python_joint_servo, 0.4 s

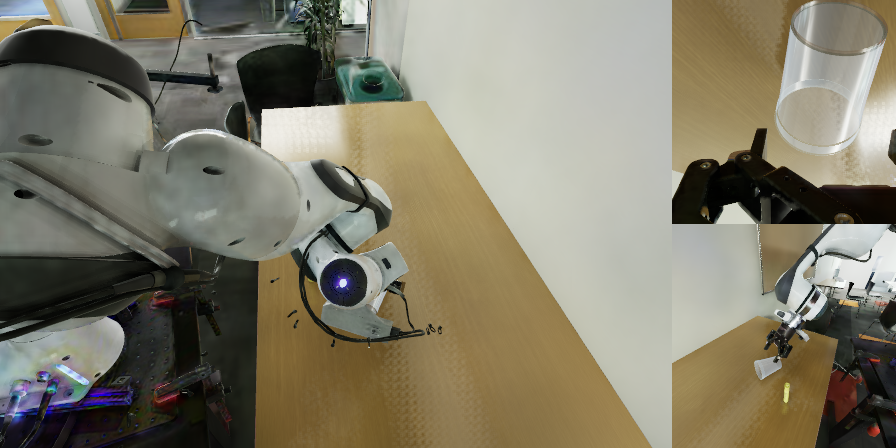R joints -53 51 48 -124 56 177 -130, 594 -4 101, 42 49 -77, -76 65 0, 88. Camera 324 -467 798, 25 67 -70, 94 -35 1
arm.servo_j([-0.934, 0.891, 0.837, -2.171, 0.983, 3.090, -2.273])
arm.gripper.move(0.088)

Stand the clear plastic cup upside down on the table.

arm.servo_j([-0.920, 0.908, 0.826, -2.169, 0.983, 3.102, -2.285])
